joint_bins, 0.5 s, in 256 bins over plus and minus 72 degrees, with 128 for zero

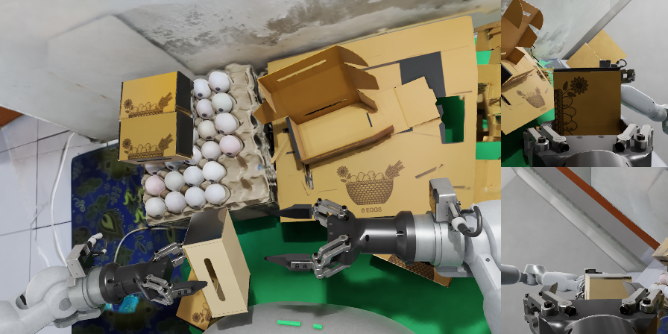R joints -51 56 -1 84 57 -27 -76, 334 8 413, -7 97 22, 67 21 -72, 97. L joints 75 -15 7 -103 -82 -2 49, 280 134 346, 27 -94 -19, -61 -32 73, 87. Camera 317 -200 974, 18 40 -90, 9 -92 -39

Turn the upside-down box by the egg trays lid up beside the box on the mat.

132 123 119 128 137 133 132 255 143 168 135 122 114 123 112 218
